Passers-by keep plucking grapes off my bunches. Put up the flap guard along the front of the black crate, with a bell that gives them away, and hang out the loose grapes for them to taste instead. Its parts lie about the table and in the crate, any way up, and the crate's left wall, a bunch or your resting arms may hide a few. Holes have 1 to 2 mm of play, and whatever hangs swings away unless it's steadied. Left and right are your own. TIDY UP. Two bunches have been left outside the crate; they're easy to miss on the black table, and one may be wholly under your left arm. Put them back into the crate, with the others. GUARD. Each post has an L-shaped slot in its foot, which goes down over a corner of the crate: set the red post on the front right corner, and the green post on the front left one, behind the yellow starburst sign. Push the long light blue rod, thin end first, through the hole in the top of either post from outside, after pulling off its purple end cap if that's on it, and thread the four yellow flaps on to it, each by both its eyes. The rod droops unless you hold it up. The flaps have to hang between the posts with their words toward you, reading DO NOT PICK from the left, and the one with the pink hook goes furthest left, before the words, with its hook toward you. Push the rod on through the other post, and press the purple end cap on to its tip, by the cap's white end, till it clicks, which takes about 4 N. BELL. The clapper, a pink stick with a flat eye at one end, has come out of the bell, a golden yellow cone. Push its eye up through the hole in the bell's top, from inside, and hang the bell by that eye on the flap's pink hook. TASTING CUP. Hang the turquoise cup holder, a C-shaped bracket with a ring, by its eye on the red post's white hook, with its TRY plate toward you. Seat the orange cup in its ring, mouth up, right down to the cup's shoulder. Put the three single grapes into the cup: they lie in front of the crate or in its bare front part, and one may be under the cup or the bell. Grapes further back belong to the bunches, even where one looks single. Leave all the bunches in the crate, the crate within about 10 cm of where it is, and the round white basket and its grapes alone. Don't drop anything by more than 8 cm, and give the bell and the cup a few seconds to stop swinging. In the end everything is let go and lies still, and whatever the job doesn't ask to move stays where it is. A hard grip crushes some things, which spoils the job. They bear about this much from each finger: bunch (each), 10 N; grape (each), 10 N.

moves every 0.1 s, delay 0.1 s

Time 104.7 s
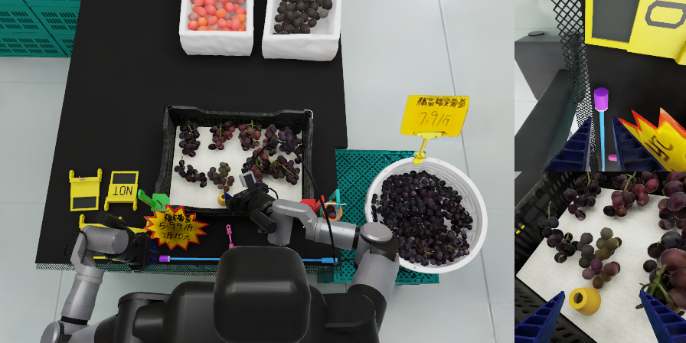C573 R488821332448567554584529545088e582751274 L420834275525596492501508600026e392755217

R529464465474503501495
R526471466474506494495e514462511
R518476464475508490494e499476513
R516480467477511488494
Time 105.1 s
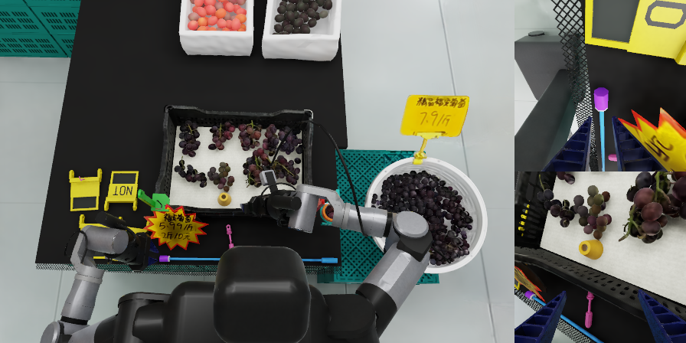C573 R502809316453584527588542523084e594733278 L420834275525596492501508600026e392755217

R512485464479512486494
R511490462480513485494
R511497458481515485494
R513502457482517484494
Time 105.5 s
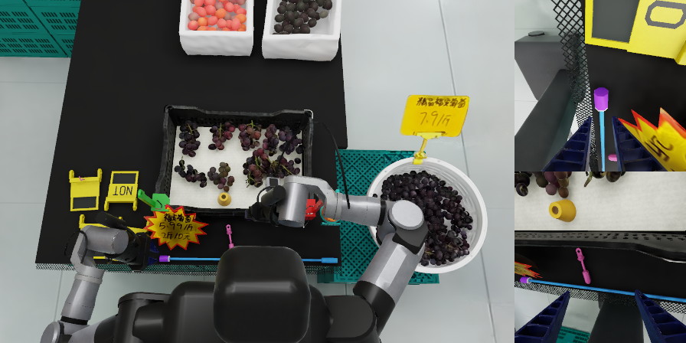C573 R508805300475597505596526491076e589728284 L420834275525596492501508600026e392755217

R517509453484518484494
R519514452486520485494e493518497
R527522452488523487494e508523487
R531527455491526490494
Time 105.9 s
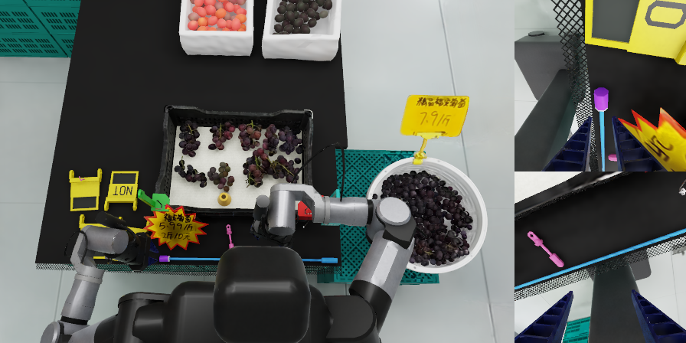C573 R515809282495599487591499459068e585732285 L420834275525596492501508600026e392755217

R542529466496527491494
R547530474500527492494
R550527486505527491494
R550524492506527491494
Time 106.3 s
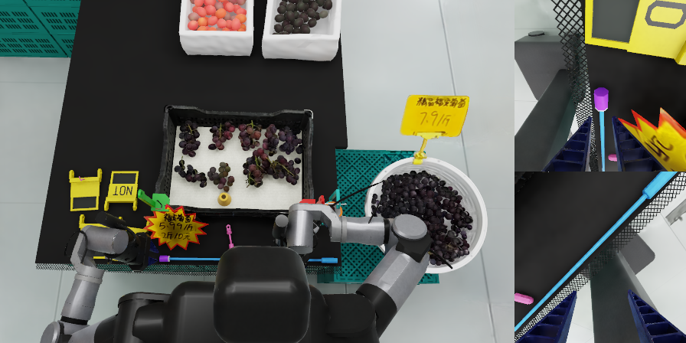C573 R533821271502599486566488426060e597736274 L420834275525596492501508600026e392755217

R549520498508526490494
R548518500508525488494e519504472
R545515500508524487494e512508476
R543514502509524487494
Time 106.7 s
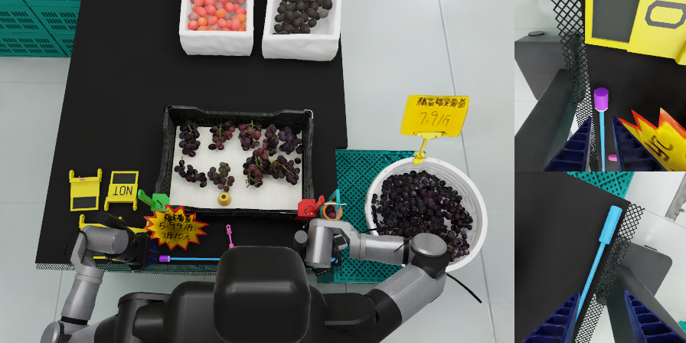C573 R556830272517598496526492404051e607737262 L420834275525596492501508600026e392755217

R538512502508522488494
R535512501507520488494
R520507500504511493494
R505503497501503499494
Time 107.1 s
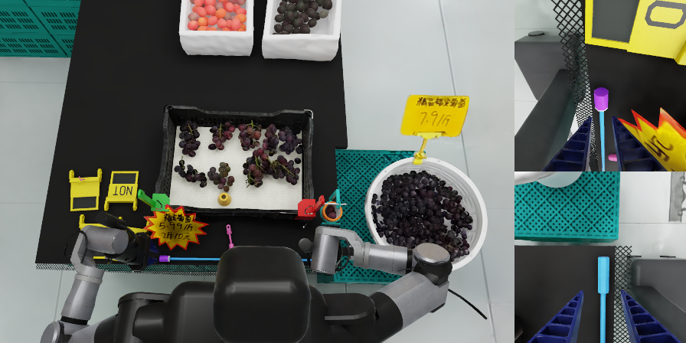C573 R569834273530595500500500400044e608739257 L420834275525596492501508600026e392755217

R499501499500500500494
R499500499500500500495
hold
hold
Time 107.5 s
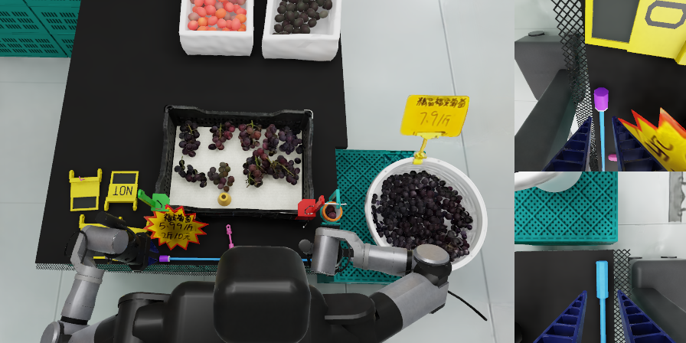C573 R569834273531595500499500400037e608739257 L420834275525596492501508600026e392755217

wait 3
R503510500 L503510499503500501500
R505519500 L506518497505500502500
R506517497 L507516494504500501500
R505513498 L505513496
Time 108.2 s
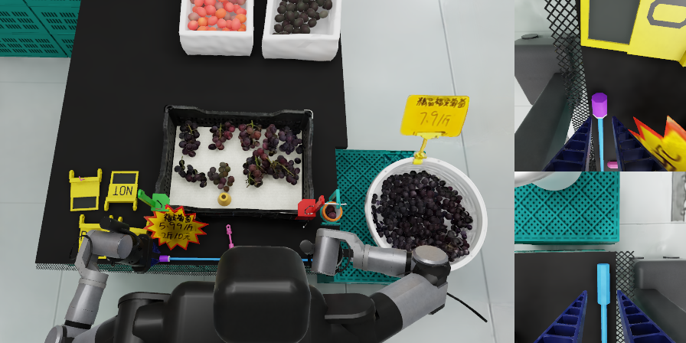C573 R570839273531595501499501400037e608740256 L421838274523597496501504600026e394756215

R505513499 L504512498502500501500
R505512499 L503512498
R503508499 L502508498
R502507499 L501507498
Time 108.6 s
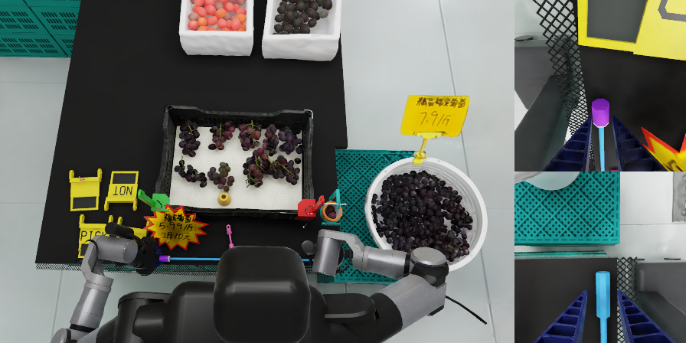C573 R572843273531595500499501400037e608742255 L423843274522597498501501600026e396758213

R502507499 L502506500
R502507498 L502506500
R502506499 L501506501
R502506498 L501506500
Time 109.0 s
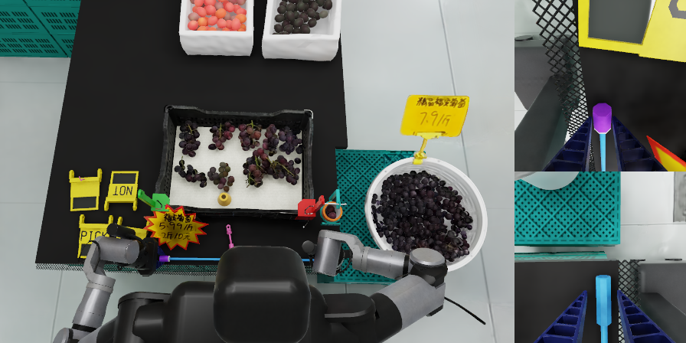C573 R573845273531595500499501400037e607743255 L423845273522597498501501600026e396759213

R502505499 L501504500
R501504498 L501503500
R501502499499500500463 L501502501501500500482
R500501499499500500463 L500501501501500500482
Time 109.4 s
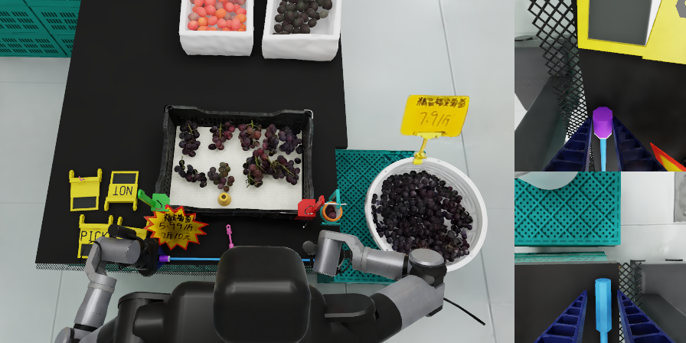C573 R573847273531595500499500400030e607743254 L423847273522597499501501600023e397759213

R500501500500500500477 L500500499500500500489
R500500501500500500484 L500500499500500500489
R500500501500500500484 L500500499500500500489
R500500500500500500484
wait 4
R504500500
R507500500
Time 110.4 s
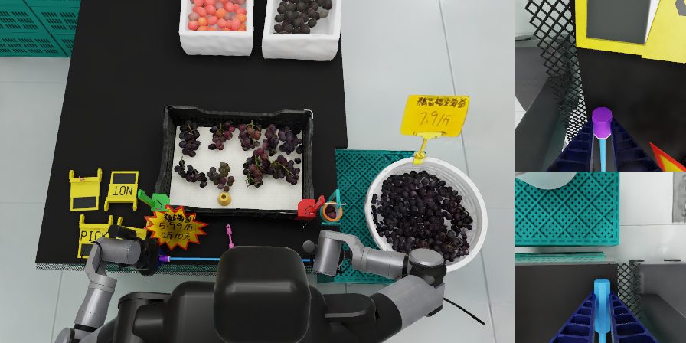C573 R573847273531595500499500400017e607743254 L424847273522597499501501600020e397759213

R513500500
R515500499
R516500499
R517499498 L497500501
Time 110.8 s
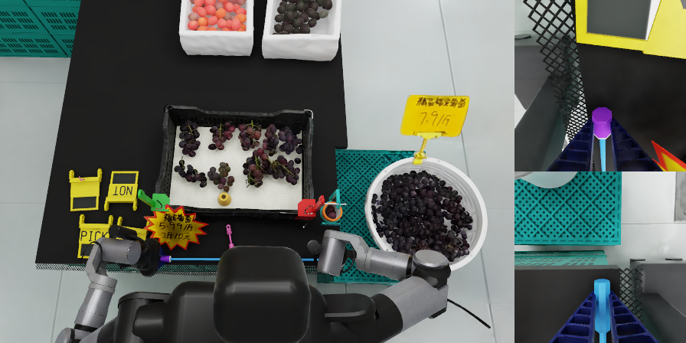C573 R576847273530596500499500400017e609741253 L424847273523597499501501600020e397759213

R509499498
R507500498
R506500498
R508500499
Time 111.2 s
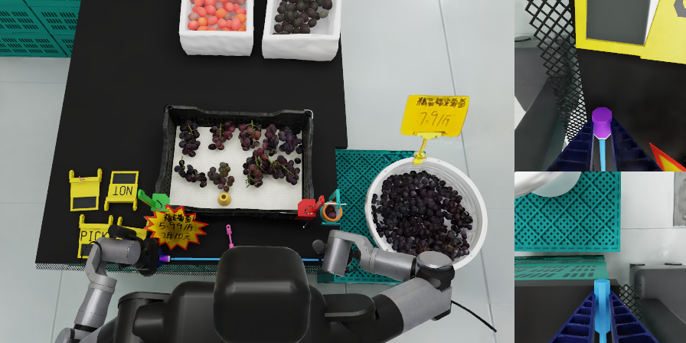C573 R580847273531595500499500400017e611739252 L423847274522598499501501600020e397759213

R507500499
R505500499
R502500499
hold
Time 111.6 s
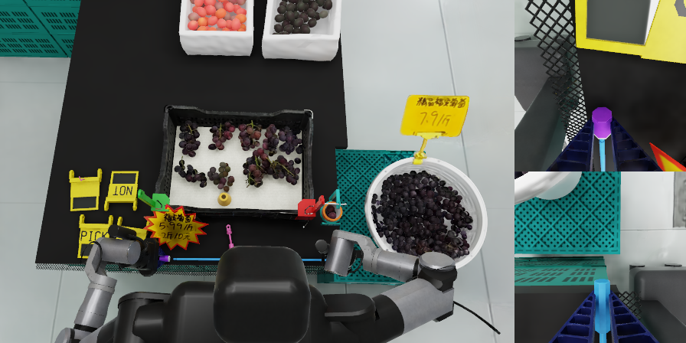C573 R582847273531595500499500400017e611738252 L423847273522597499501501600020e397759213

hold
hold
L500500500500500500514
L500500500500500500511
L500500500500500500507
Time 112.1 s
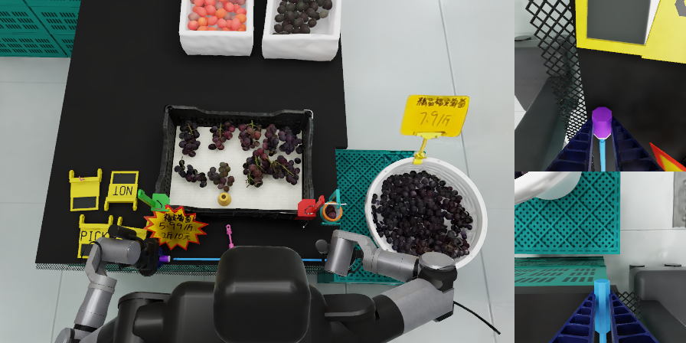C573 R582847273531595500499500400017e611738252 L423847273522597499501501600026e397759213

hold
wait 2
R500488500 L497486500
R500477499 L493471500
R498464502 L490464501
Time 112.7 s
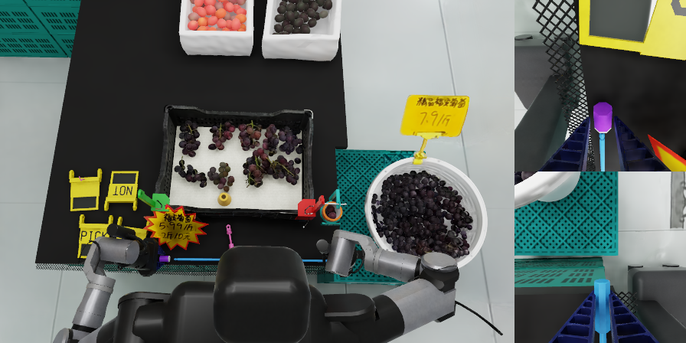C573 R583844272531595499499499400017e612736251 L423843273523597499501501600030e396758212

R497457502 L491464500
R497473504 L495479500
R497491503 L498494501
hold
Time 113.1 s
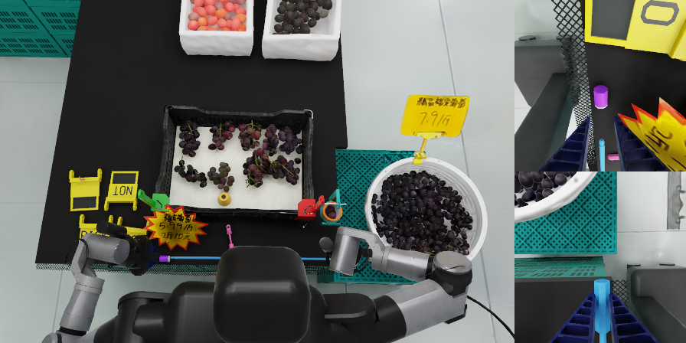C573 R582832272531595499499500400017e616727251 L420832274522597499501501600030e392753211

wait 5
R503476499495508509490
R506452498490516518490
R514437507493519520490
R516436504495520520490
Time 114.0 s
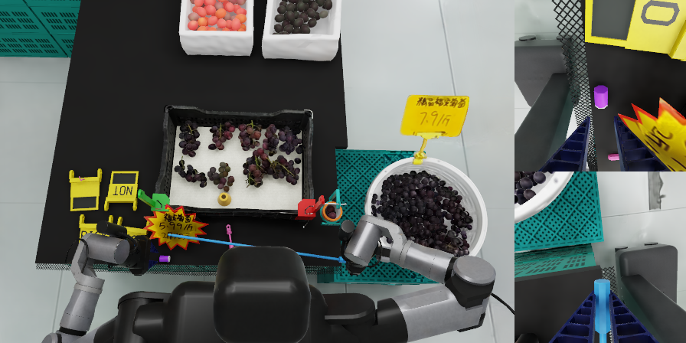C573 R583816270508598484483485403017e619706244 L420832274522597499501501600030e392753211

R529440503503519515490
R540443502510519510490
R555457504515516501490
R565470508518514495490
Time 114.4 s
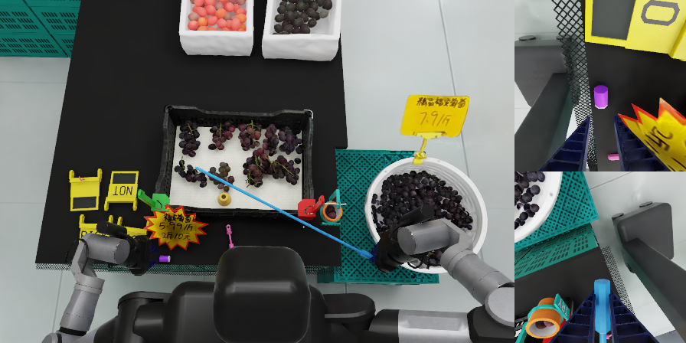C573 R595795271488599493465489407017e615679231 L420832274522597499501501600030e392754212

R568480512518512491490e480471478 L524494503504512498500
R570485516518511488490e487484486 L548487507508524496500
R569488516515509485490 L564483514511528495500
R569487517513509484490 L566484517512527495500
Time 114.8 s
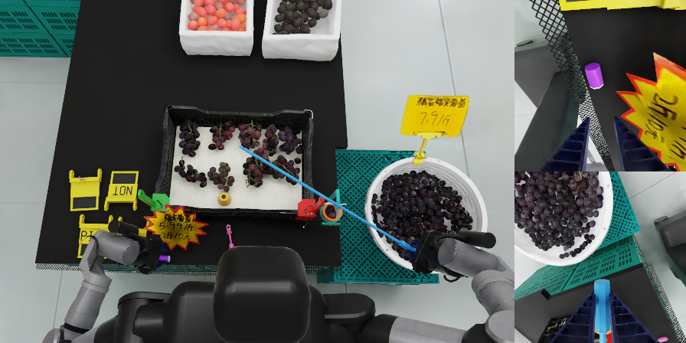C573 R622786278503598520451519415017e608667222 L432829275525597501522494597030e393755215

R568485518511508483490 L566482523513527496515
R569484517510508482490 L563481527514527497515
R567481516509507482490 L553478537515528499516
R566479514508506482490 L544476543515528501509
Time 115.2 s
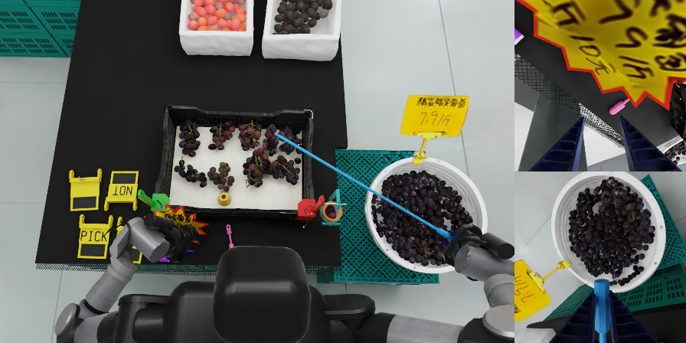C573 R650779286529589534450545426017e607665225 L458823284531595507556476579045e397761229

R566475511507504481490 L530476553515527505512
R566473508506503480490 L520478557514526508509
R566471505507500481490 L512484560513525511505
R565470503507496481490 L509491559512524513500
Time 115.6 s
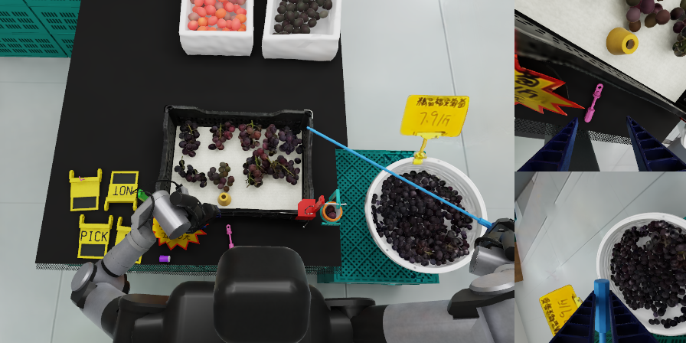C573 R676769291553573542461565435017e606664236 L469814305528595514583469545059e403761253

R557477500509492486490 L509505548511523516500
R537490500507490492490 L506507524506513510500e511487528
R540495499508484493490 L507513517505512511500e513488524
R541499501510478495490 L507526517507516518500
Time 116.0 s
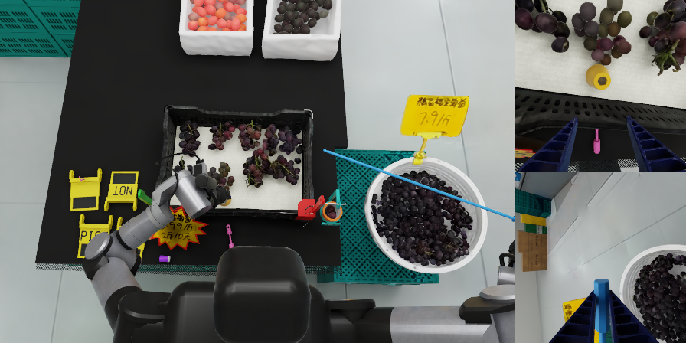C573 R697761293556556561484579441017e614677232 L472817322513597522597484515059e413756270

R539504497509479497490 L516536508506518520500
R524506494505486498490 L510523500503510512500
R508501495501494498490 L503506500501503503500
R496499498 L499499503
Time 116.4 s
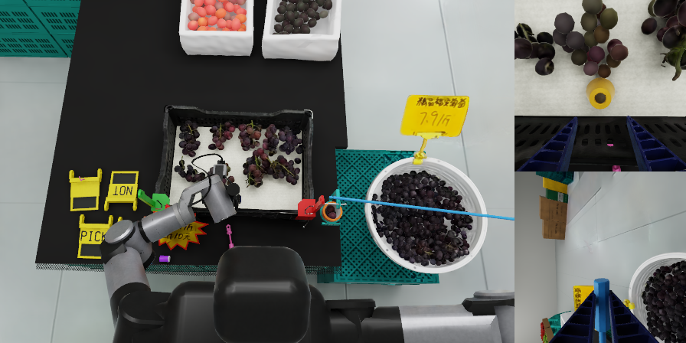C573 R706763292543549576498584447017e621695231 L476826323499597526600501500059e421756275

R495500499 L500499502
R497502499 L499499502
R500501498 L499499502
hold
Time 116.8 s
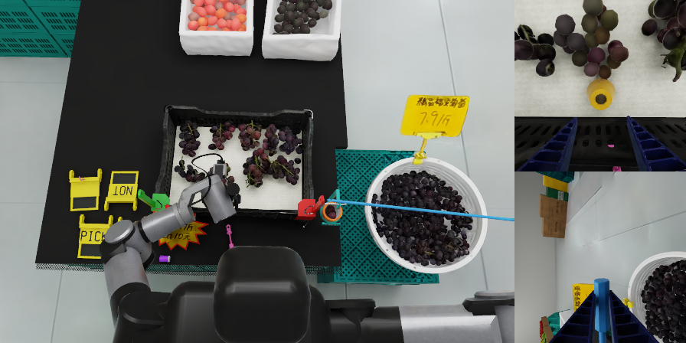C573 R704763293543549576498584446017e621694231 L476826323500597526600501499059e421756275

hold
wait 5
R498502500
R496503500
R492503500
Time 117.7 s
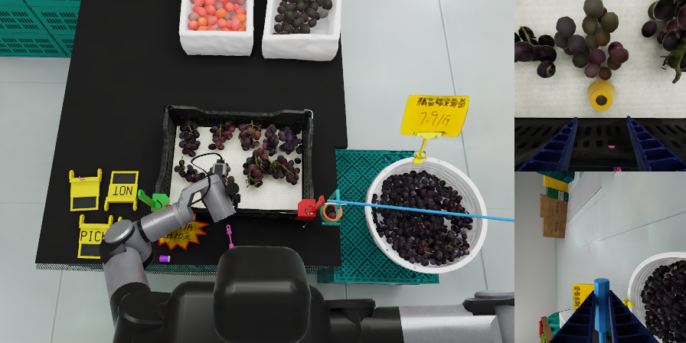C573 R704763292543549576498584446017e621694231 L476826324500596526600500499059e420756275

R491501500
R490501501
R492501500
R493501501
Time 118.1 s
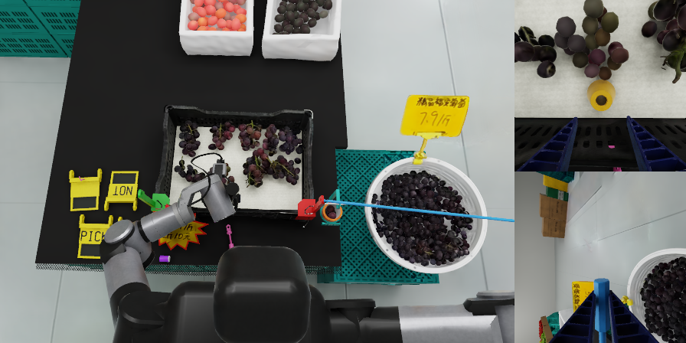C573 R701763292543549576498584446017e620690231 L476826324500596526600500499059e420756275

R494501501
R493501501
R493500502
R495500501
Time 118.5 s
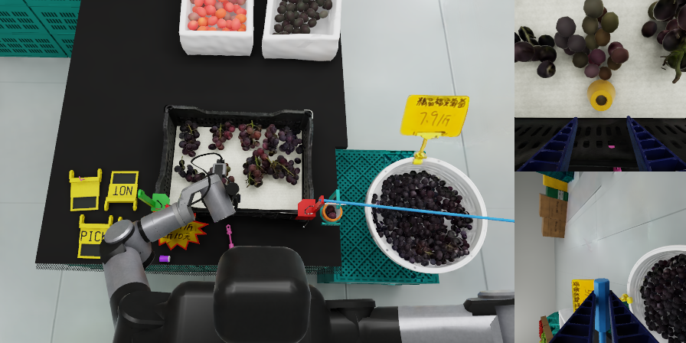C573 R698764293543549576498584446017e619688231 L476826324500596526600500499059e420756275

R498500501
hold
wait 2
L500511503
L500519505
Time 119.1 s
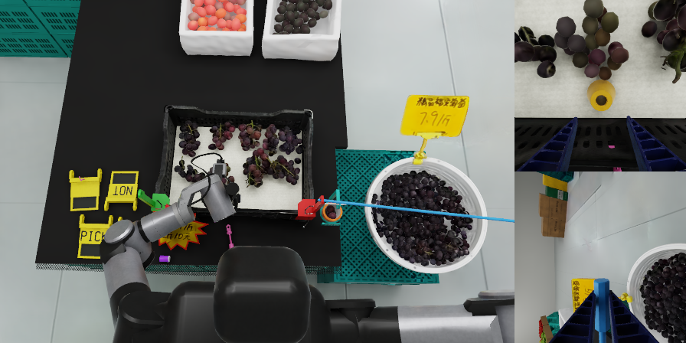C573 R698764293543549576498584446017e619687231 L476826324500596527600500499059e421756275

L500519502
L500516501
L500514501
L500513500
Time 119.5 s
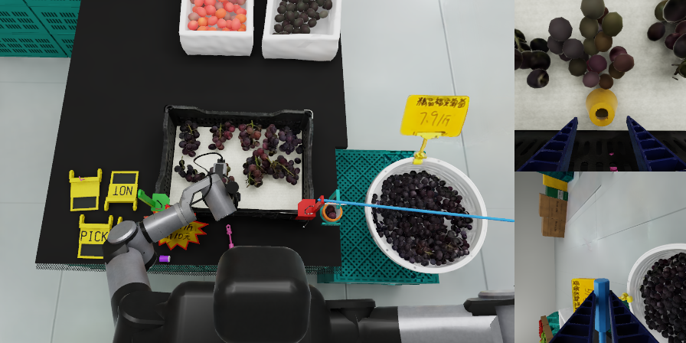C573 R698764293543549576498584446017e619687231 L476832327500596527600500499059e422757275

L501509499
L501508499
L501508499
L500508499
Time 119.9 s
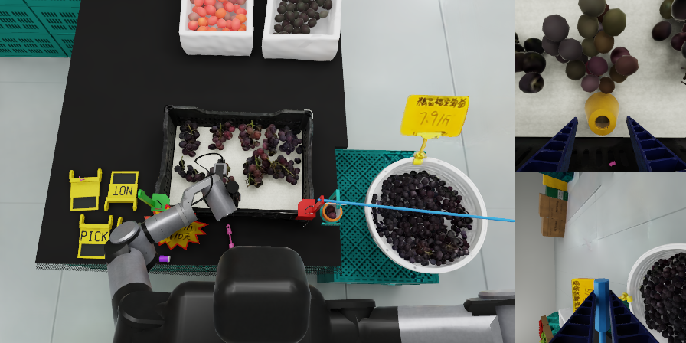C573 R698764293543549576498584446017e619687231 L475836327500596527600500499059e423758275

L501507499
L501507499
L501506499
L501505499
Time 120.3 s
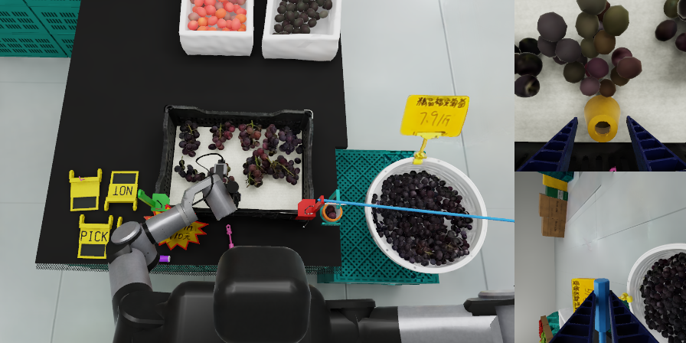C573 R698764293543549576498584446017e619687231 L475838328500596527600500499059e424759274

L501503498499500500465
L501502498499500500465
L501501498499500500477
L501501499500500500484
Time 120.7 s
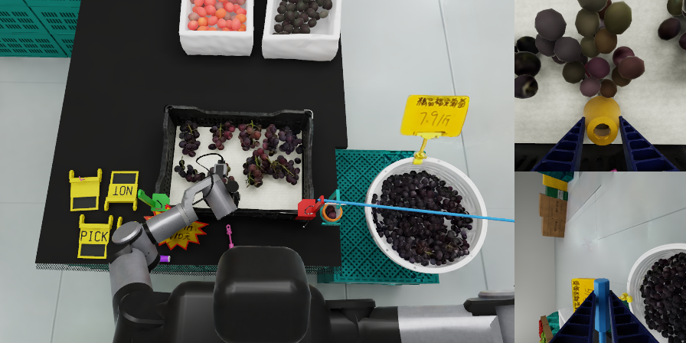C573 R698764293543549576498584446017e619687231 L475839328500597526600500500041e424759274

L501501499500500500484
L501501498500500500484
L501500498
hold
